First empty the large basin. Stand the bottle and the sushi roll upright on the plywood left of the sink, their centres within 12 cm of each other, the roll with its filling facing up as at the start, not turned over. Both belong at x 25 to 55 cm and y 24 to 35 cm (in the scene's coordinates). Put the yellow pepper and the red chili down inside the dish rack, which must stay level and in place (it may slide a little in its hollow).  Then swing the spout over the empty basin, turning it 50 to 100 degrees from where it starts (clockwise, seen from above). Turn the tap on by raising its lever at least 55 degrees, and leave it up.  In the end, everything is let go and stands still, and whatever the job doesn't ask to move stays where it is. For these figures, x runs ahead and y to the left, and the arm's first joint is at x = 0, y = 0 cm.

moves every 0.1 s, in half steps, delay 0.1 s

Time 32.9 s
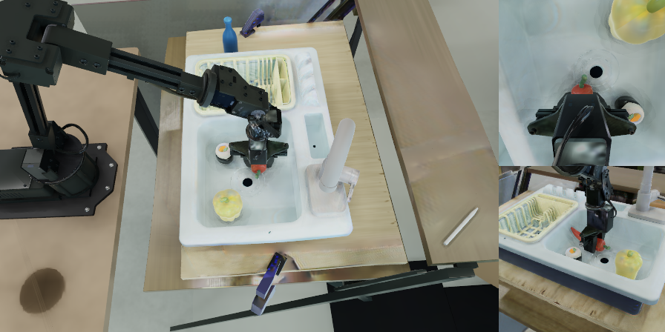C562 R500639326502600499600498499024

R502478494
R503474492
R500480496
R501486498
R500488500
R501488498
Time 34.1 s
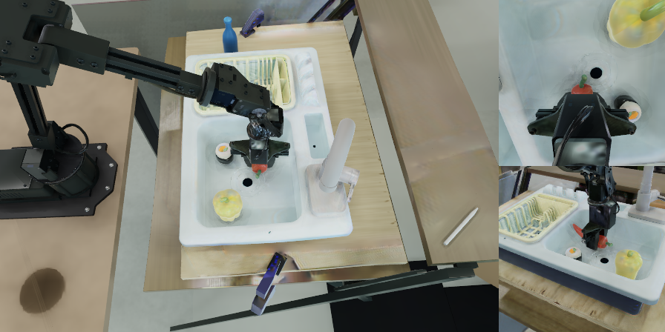C562 R500637325502600499600498497024

hold
R497482501
R496468502
R497438505499494497500
R497416508499492497500
R494422525499482494500
R492436538500472493500
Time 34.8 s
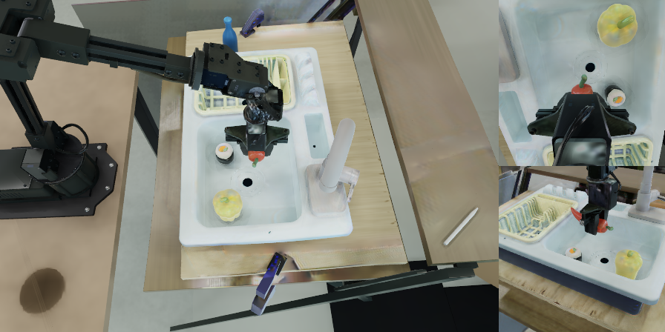C562 R499624325501600499600499499024

R483462556500468496500
R481476571499466494500
R480490556499474497500
R479498558499470497500
R475506565499464497500
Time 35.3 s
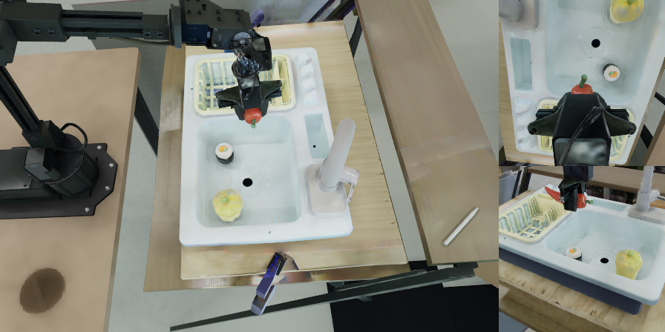C562 R497615337507600500597493522024

R481508547501474498500
R476508551501472498500
R473510561500464496500
R479508548502474497500
R476520549502474497500
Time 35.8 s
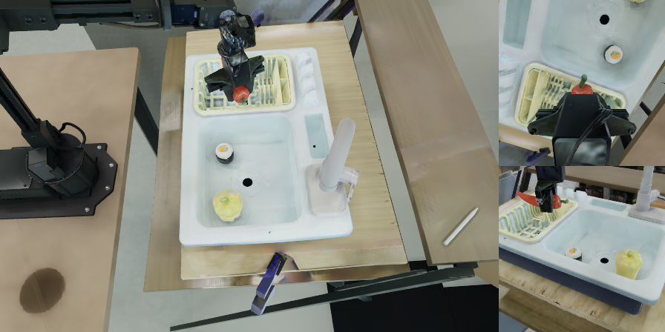C562 R491616349506600502589494545024

R472536551502468497500
R476550541501468498500
R482552531501472498500
R489546517501480498500
R491542511500486500500
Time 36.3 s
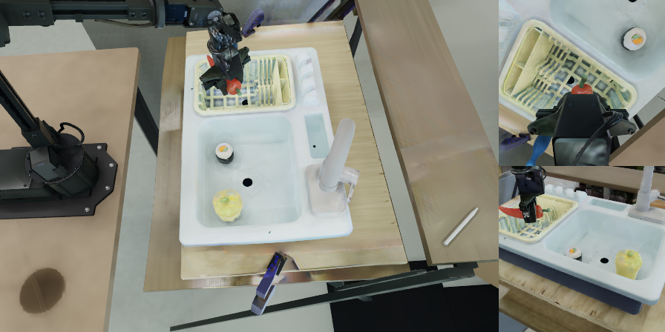C562 R487623357509599506576489564024

R494540506499490502500
R497534505500492500500
R495526504
R495522504
R498522503
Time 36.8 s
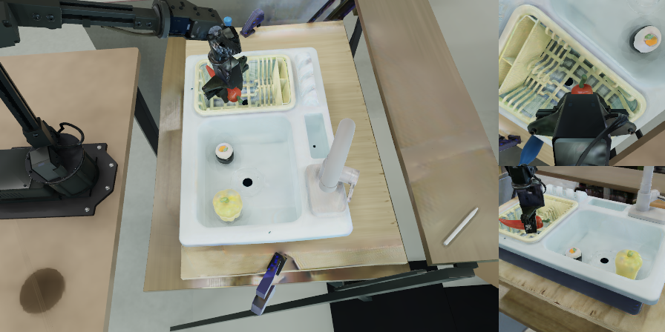C562 R487629358510599506573489568024

R496524502
R496522502
R496520502
R496518502
R495518504
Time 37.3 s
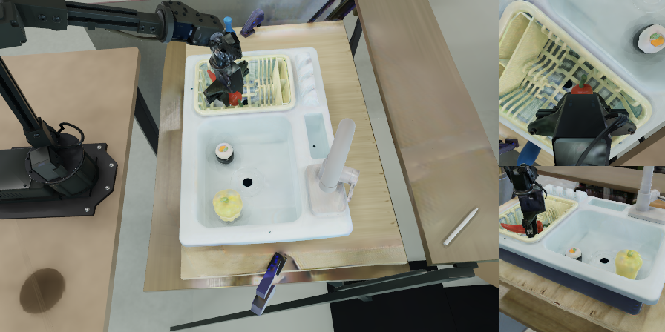C562 R487632358510599506572489568024

R496514502
R496512502
R496510502
R496510502
R496510502
R498508503
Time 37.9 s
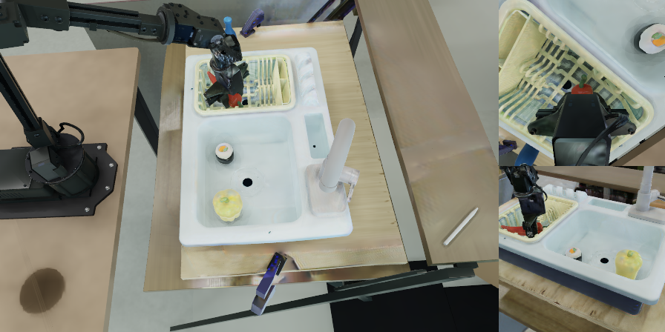C562 R487633358510599506572489568024

R496508502
R498504503
hold
hold
hold
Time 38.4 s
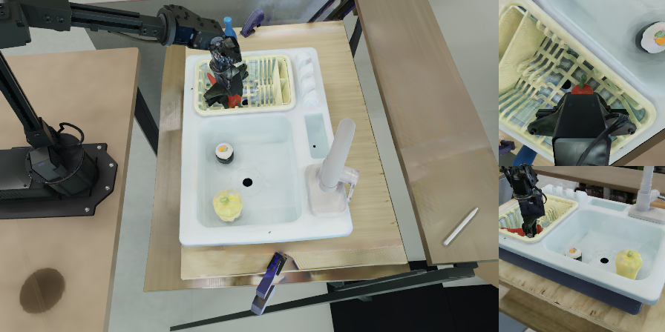C562 R486634358509599506572489569024

hold
R500500500500498500516
R500500500500498500516
R500500500499500502510
hold
hold
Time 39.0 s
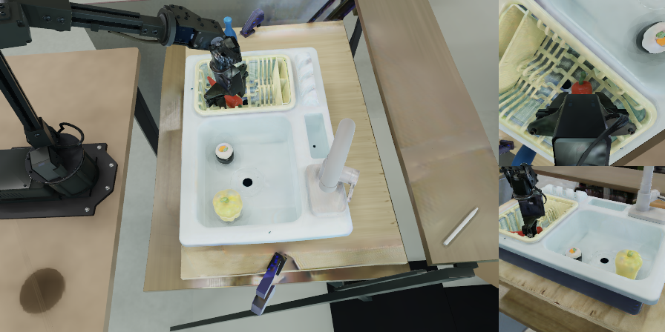C562 R486635359509599506571489569039

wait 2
R507464500
R515430503
R508410495503496502500
R498404485507492504500
R493420467506492506500
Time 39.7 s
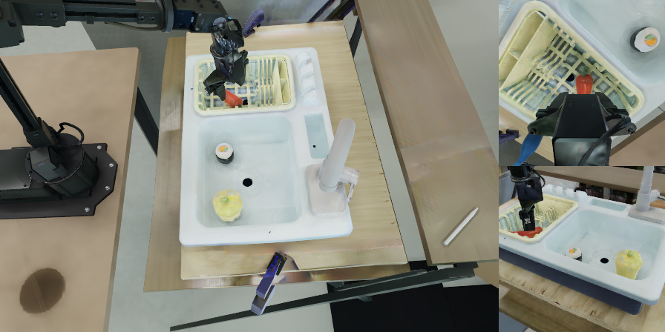C562 R486624359504600506569493572039

R495438452504494505500
R494466435503496507512
R494486425503496507512
R493496444501500506507
R498504444501500506500
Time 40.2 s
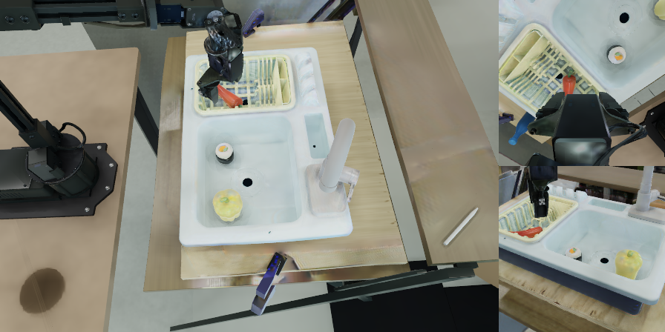C562 R485614347499600510563493577050

R497514434503496509500
R498518425502498511500
R497512446500500507500
R497518460500500507500
R498526466500498507500
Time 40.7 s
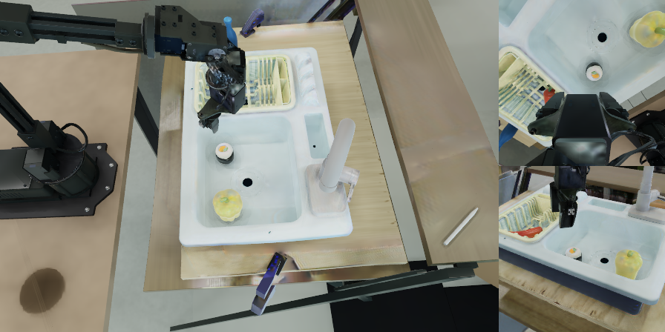C562 R486616335495599511559494580051

R498526466500500507500
R499522471500500507500
R500514481
R498514489
R497514493
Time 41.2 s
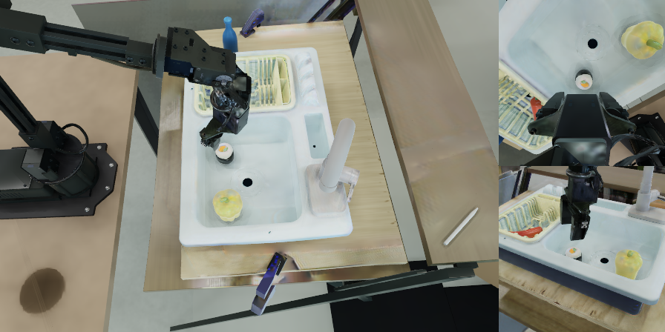C562 R485620330489599511558497581051

R497518493
R502520494
R500518493
R500518493
R500512493
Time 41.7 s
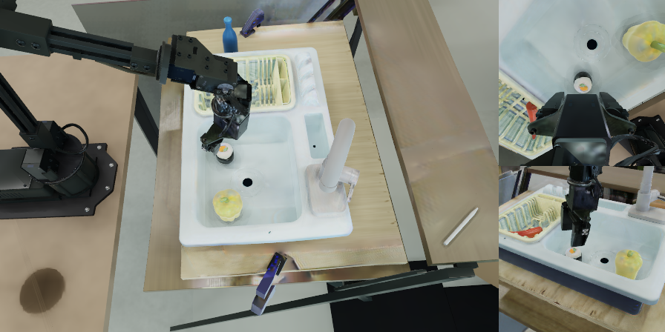C562 R485624329489599511558498581051

R500506496
R500502496
R499502494
R500502496
R500502496
R499502497
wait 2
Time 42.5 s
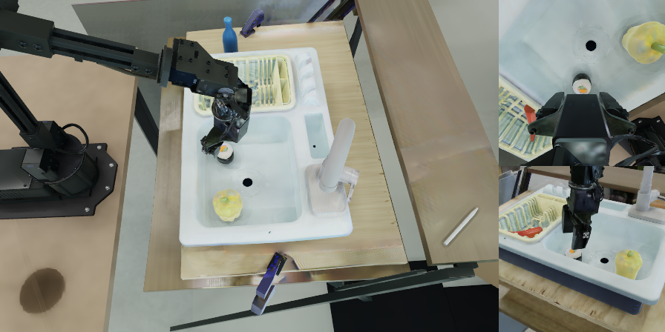C562 R485625329488599511558498581051

hold
R498510499502494504500
R496518500506492509500
R496528502505494510500
R495536504505494510500
R495536504504496505500
R499536502
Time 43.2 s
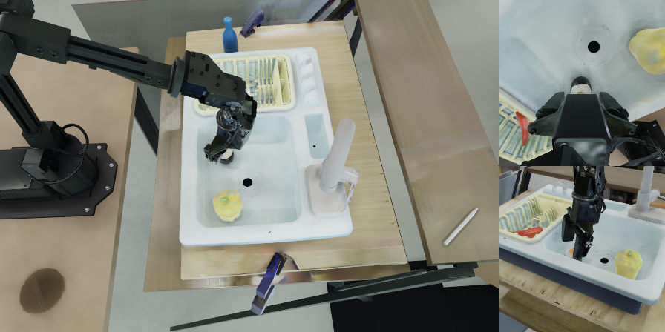C562 R485631329482598513553498585051

R499526502
R499520502
R499514502
R499510502
R499508502
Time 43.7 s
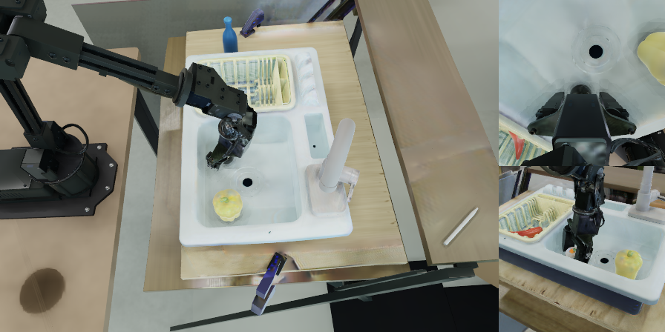C562 R484636329482597513553498585051

R500506500
R500502500502502501494
R499502502502502501494
R501500503502500501488
R502498501500500500488
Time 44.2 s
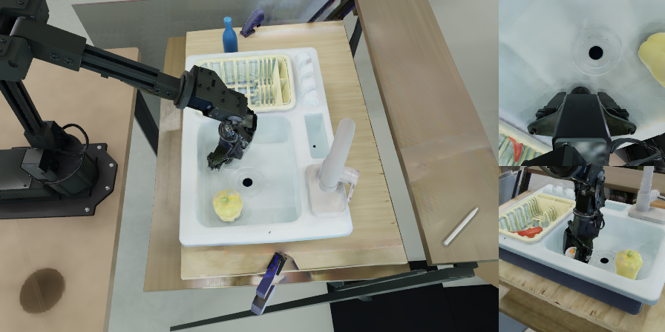C562 R484637329482597514553498585044

R502500501500500500488
R499500502500500500488
R499500502500500500488
R500500500500500500488
R500500500500500500488
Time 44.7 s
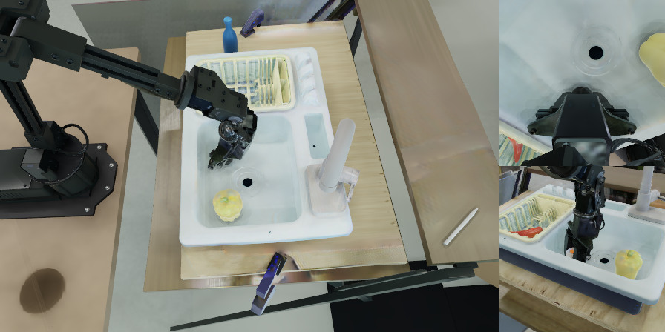C562 R484637329482597514553498585031

R502498501500500500494
R502500501500500500494
R507472500500500500494
R514444500500500500504
R506434499
